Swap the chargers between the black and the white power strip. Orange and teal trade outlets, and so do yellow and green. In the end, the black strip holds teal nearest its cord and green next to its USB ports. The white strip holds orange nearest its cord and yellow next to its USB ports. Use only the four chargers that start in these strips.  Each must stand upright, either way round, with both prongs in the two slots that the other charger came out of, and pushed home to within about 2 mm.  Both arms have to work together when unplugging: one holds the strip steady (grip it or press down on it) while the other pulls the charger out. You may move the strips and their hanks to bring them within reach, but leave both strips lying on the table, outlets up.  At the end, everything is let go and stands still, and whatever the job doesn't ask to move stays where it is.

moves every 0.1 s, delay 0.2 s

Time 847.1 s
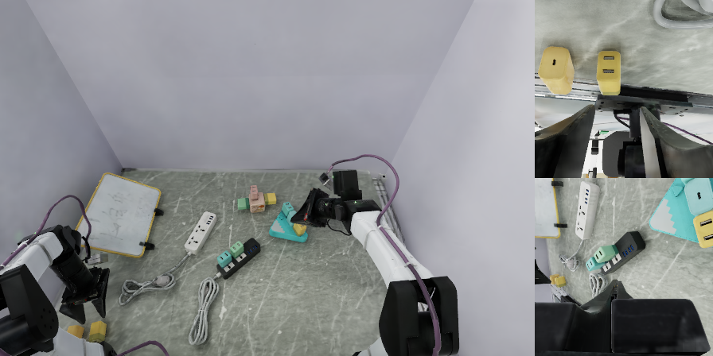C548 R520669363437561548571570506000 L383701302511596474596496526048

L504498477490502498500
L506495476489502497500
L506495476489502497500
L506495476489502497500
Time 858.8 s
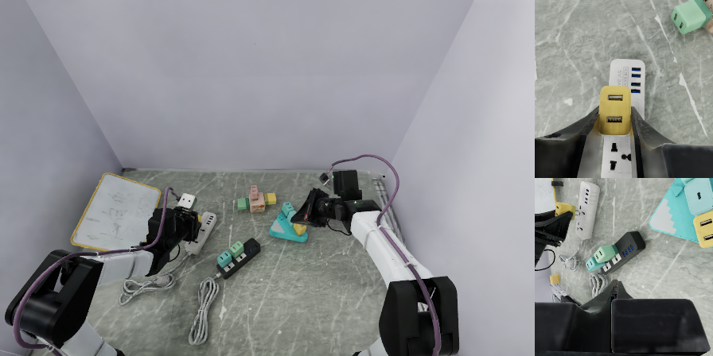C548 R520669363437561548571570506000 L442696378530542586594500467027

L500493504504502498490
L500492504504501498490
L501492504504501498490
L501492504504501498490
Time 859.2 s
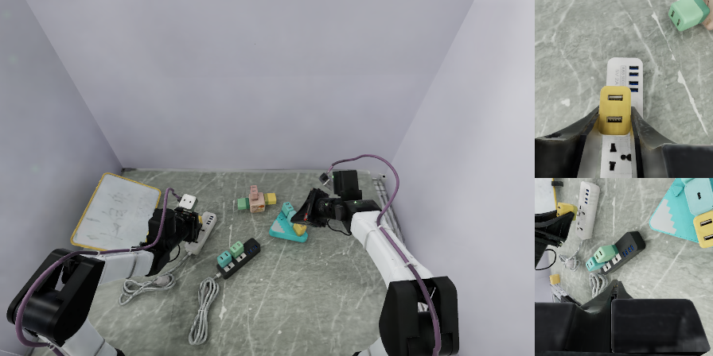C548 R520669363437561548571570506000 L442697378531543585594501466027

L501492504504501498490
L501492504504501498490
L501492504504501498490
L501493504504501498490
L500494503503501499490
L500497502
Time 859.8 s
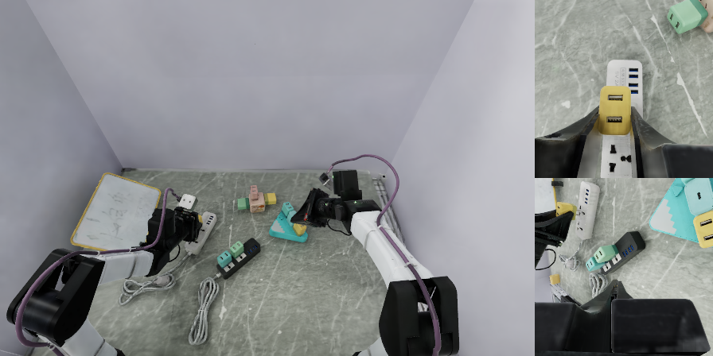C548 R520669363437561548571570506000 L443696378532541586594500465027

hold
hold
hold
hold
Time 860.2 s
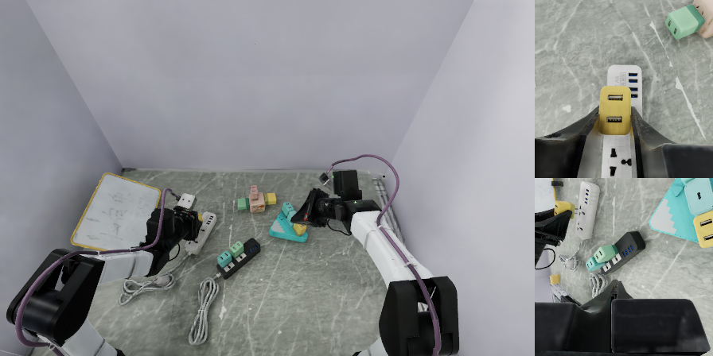C548 R520669363437561548571570506000 L443695379532539586594500465027

hold
L499500500
L498499500
L498499500
L498499500
L498500500
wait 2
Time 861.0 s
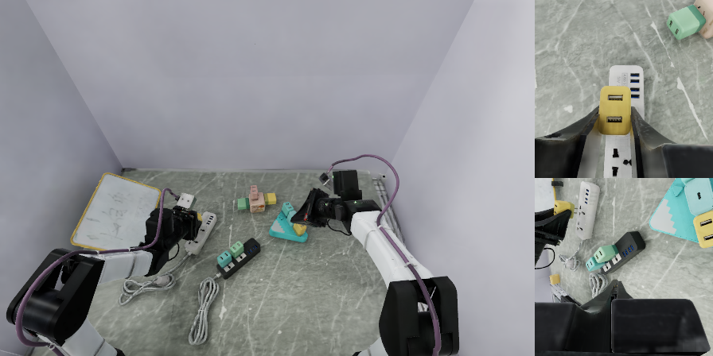C548 R520669363437561548571570506000 L442695379533539586594500465027

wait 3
L500501500
L500503499
L500506499498499500490
L501509499
L500511499497499501490
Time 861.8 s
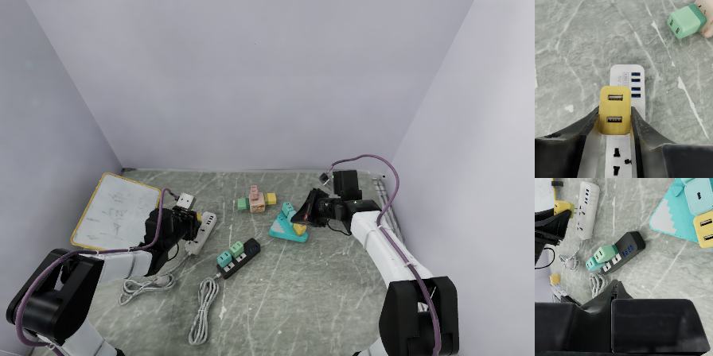C548 R520669363437561548571570506000 L442695379533539586593500464027

L500512499497500501490
L500511499497500501490
L500513498496499501490
L500515496495499501490
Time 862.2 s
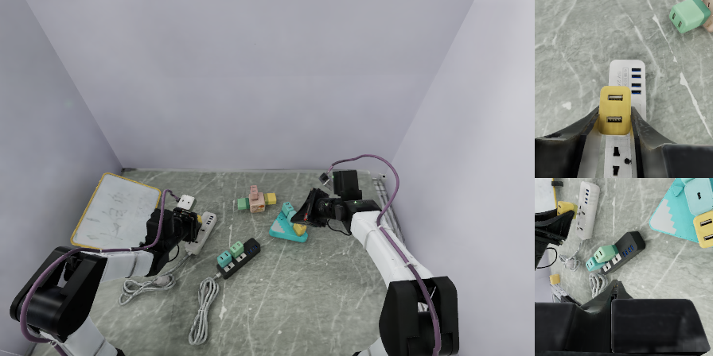C548 R520669363437561548571570506000 L442698379532540586593500464027

L500515495495499501490
L497526486490499503490
L495540477484499504490
L491561461475499506490
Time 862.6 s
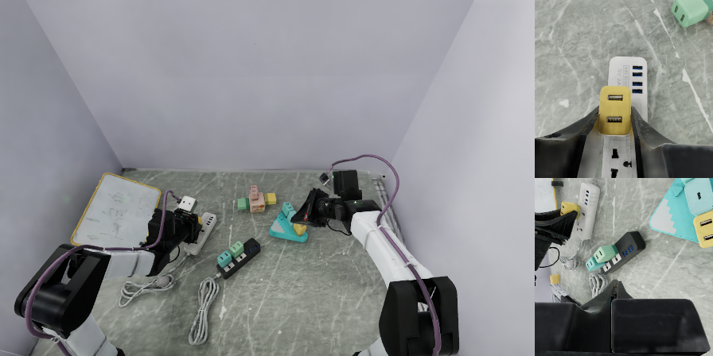C548 R520669363437561548571570506000 L442700379532542585593500464027

L487581445467499508490
L482598427458499511490
L478614409449499513490
L474626391441499515490
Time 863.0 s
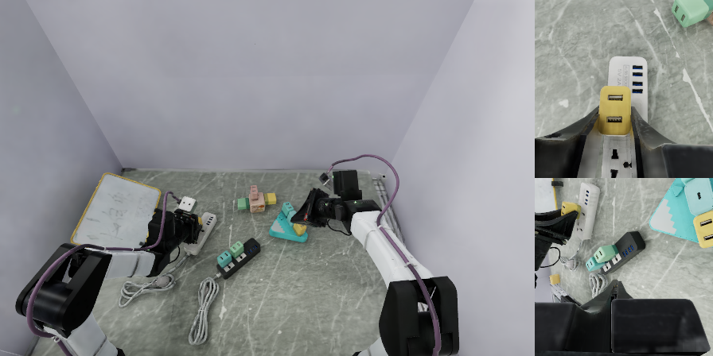C548 R520669363437561548571570506000 L442700379532541585593500464027

L470634375435499517490
L468636369433499517490
L467636364431500517490
L474615390443500514490
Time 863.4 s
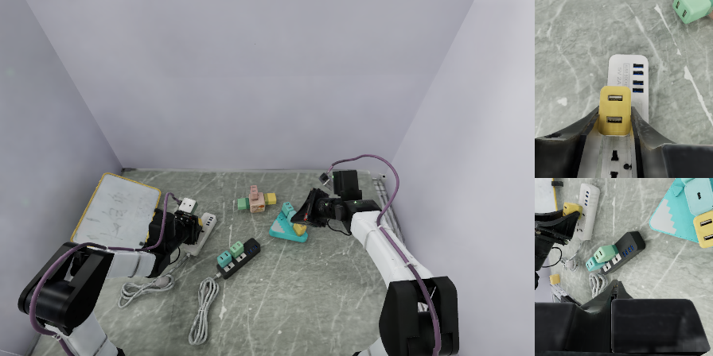C548 R520669363437561548571570506000 L442702378532542585593500464027

L481595416455500511490
L490552454475500506490
L498512491495499501490
L500501500500499500490
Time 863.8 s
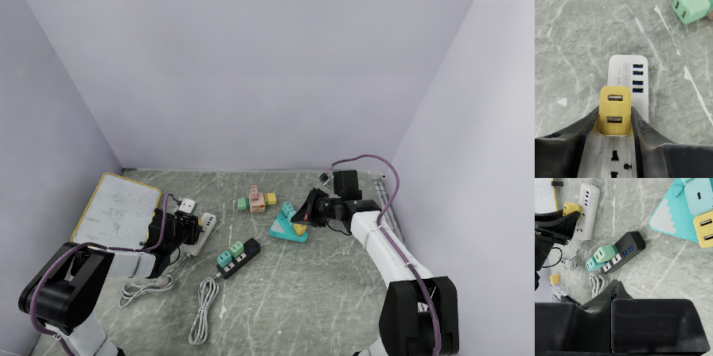C548 R520669363437561548571570506000 L442702378532541585593500464027

L502490509504499499490
L502495506
L501499504501499499490
L501499504
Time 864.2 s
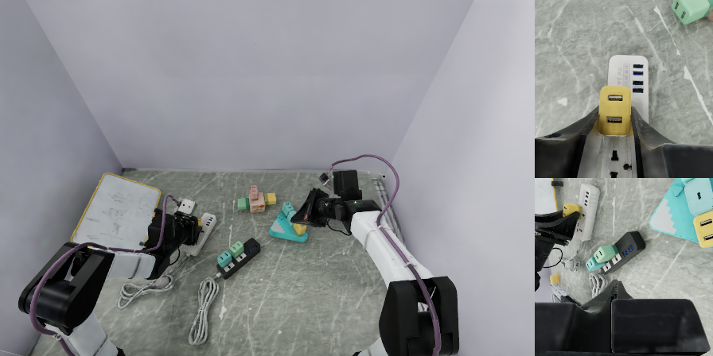C548 R520669363437561548571570506000 L442701378533540586593501464027

L501499503
L501499503
L501499503
L501499503
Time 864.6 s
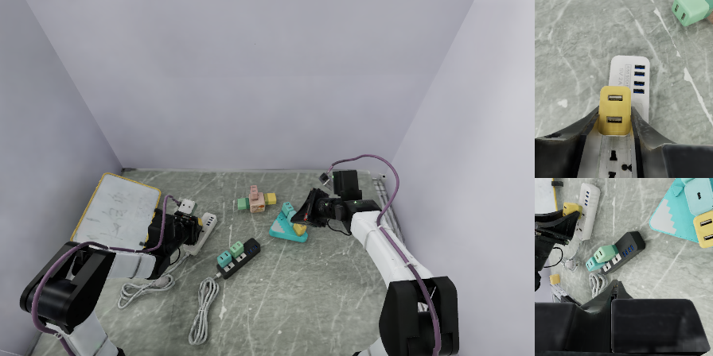C548 R520669363437561548571570506000 L442701379533539586593501464027

L501499503
L501499502
L501499502
hold
hold
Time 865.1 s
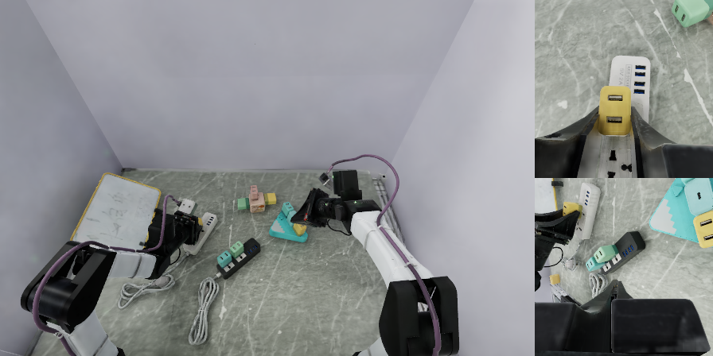C548 R520669363437561548571570506000 L442701379533539586593500464027

L501499501
hold
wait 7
L500499500500500500523
L500499500500500500523
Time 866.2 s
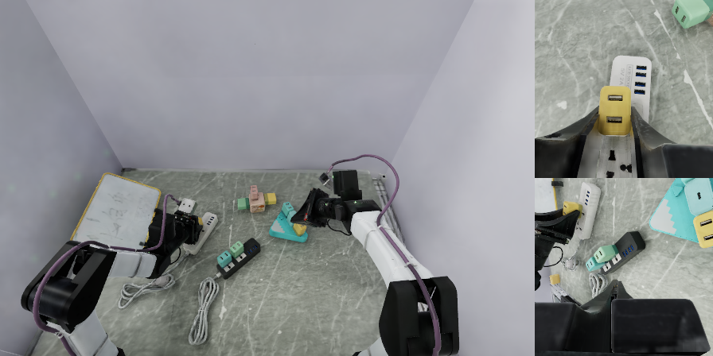C548 R520669363437561548571570506000 L442701379533539586594500465027

L500499500500500501522
hold
hold
L499501499
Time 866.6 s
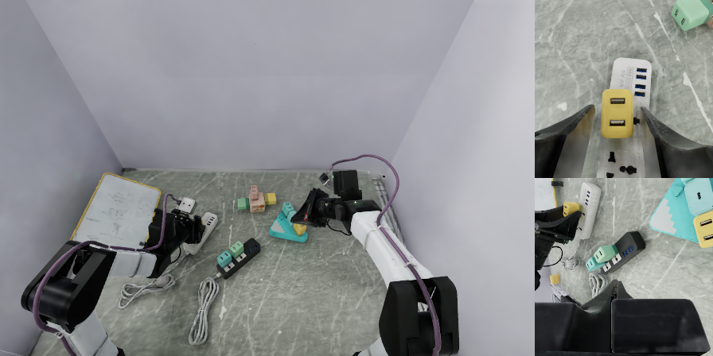C548 R520669363437561548571570506000 L442701380533539586594500465048

L499501499
L498500496498500501500
L497500494496500502500
L497481494496500502500
L499460496
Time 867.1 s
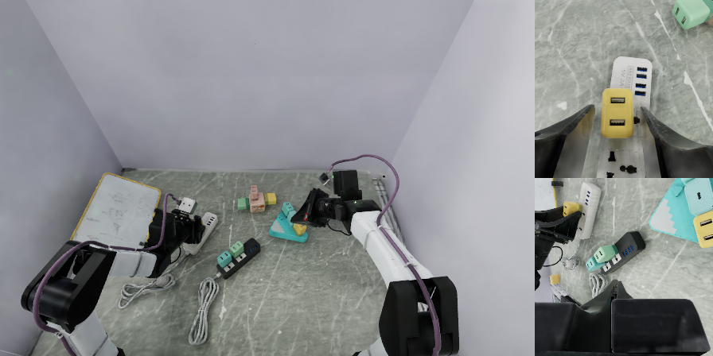C548 R520669363437561548571570506000 L442702379532540586594499465048

L494443488496499501500
L489439478493498501500
L477461450479495502500
L469485426467494504500
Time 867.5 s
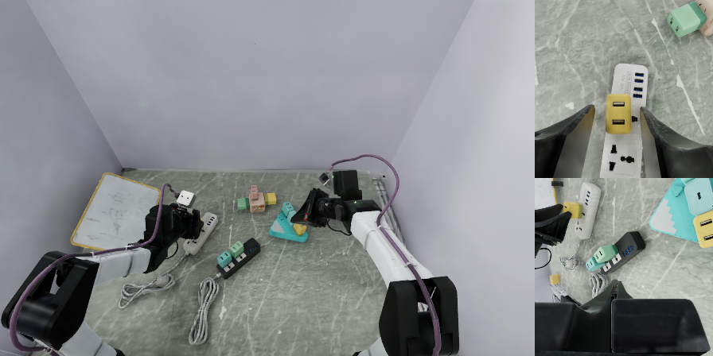C548 R520669363437561548571570506000 L442690379532542585594499465048

L459505407456491505500
L455514396450490506500
L455516389446490505500
L457515384445491505500
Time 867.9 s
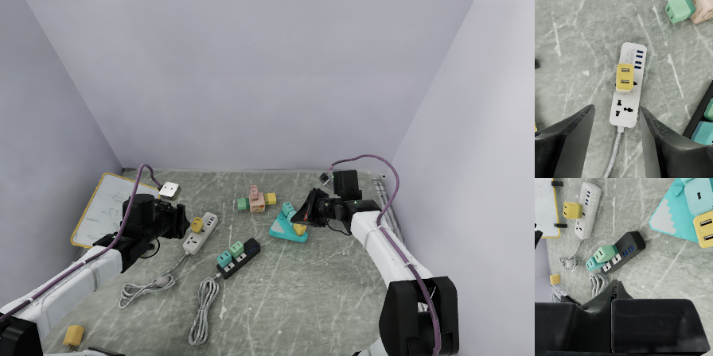C548 R520669363437561548571570506000 L432676361525562574596494473048

L458512381445491504500
L462507378445492503500
L461506383448493502500
L460504388450494501500
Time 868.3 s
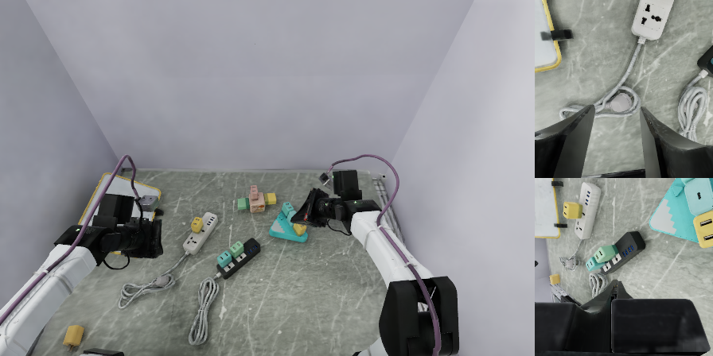C548 R520669363437561548571570506000 L417677335512590542599491490048

L452513403455496499500
L447519418458499498500
L437529438464501498500
L432537449467503499500
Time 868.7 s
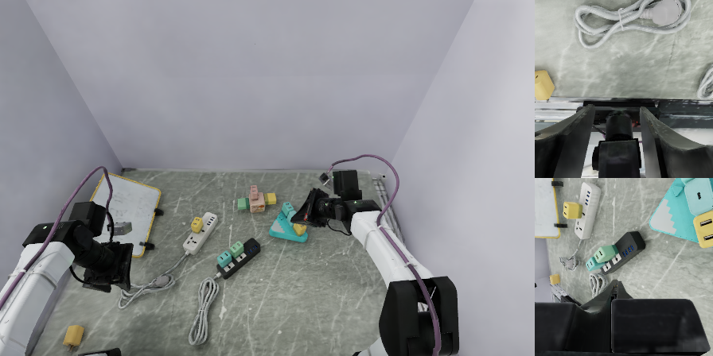C548 R520669363437561548571570506000 L402679313507599510600492505048

L430541458472504500500
L429542466477505502500
L445540473482506502500
L462537477485507501500
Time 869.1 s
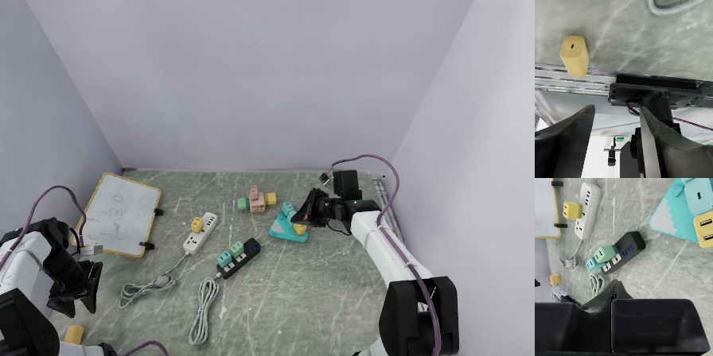C548 R520669363437561548571570506000 L380689302507598481599496515048

L482527483490507500500
L495520485493506498500
L505509482493504496500
L511501479491503494500
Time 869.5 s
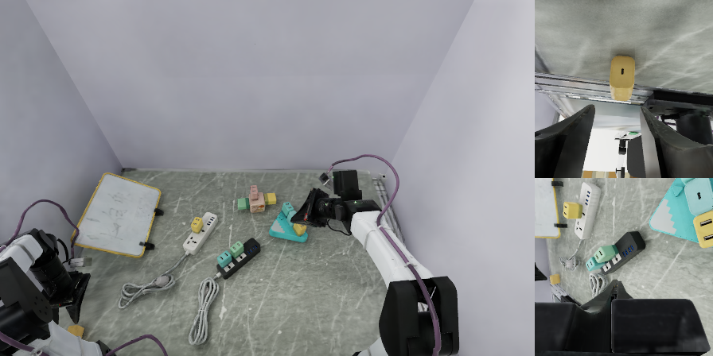C548 R520669363437561548571570506000 L366700300502596472599501514048

L513499478491503493500
L513499479491503493500
L513499479491503493500
L513498479491503493500
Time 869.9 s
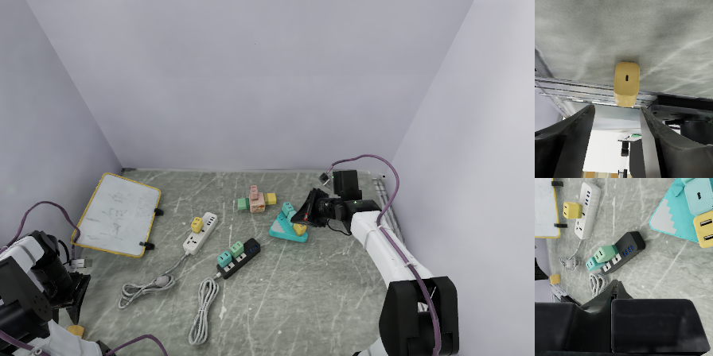C548 R520669363437561548571570506000 L365702299501596471599503512048

L513498479491502493500
L513498479491502493500
L513498480491502493500
L513498480491502493500
L513499480491503493500
L513499480491503493500
L513499480491503493500
L513499480492502493500
L513499480492502493500
L512498482492502493500
L509498485494502494500
L508498486494502495500
L508498486494501495500
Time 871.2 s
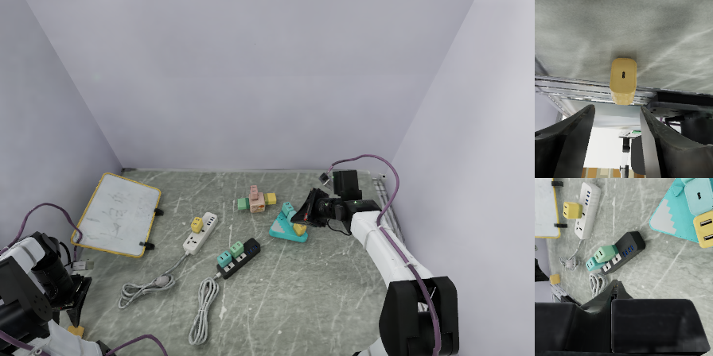C548 R520669363437561548571570506000 L367702298503595469599501511048

L508498486494501495500
L508498486494501495500
L508498486494501495500
L508498486494501495500
L508498486494501495500
L508499488495501496500
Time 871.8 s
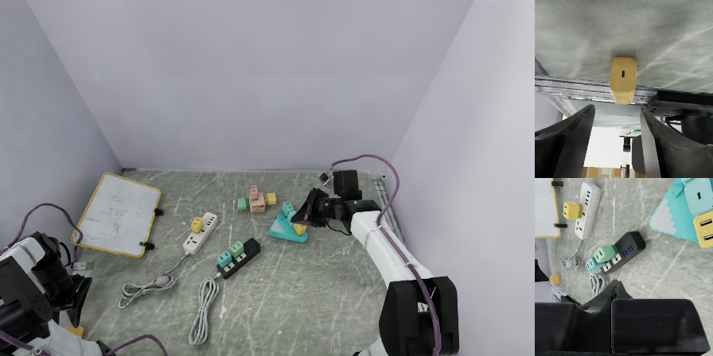C548 R520669363437561548571570506000 L367702298503595469599501511048

L506499491496501497500
L503499495
L501499498
hold
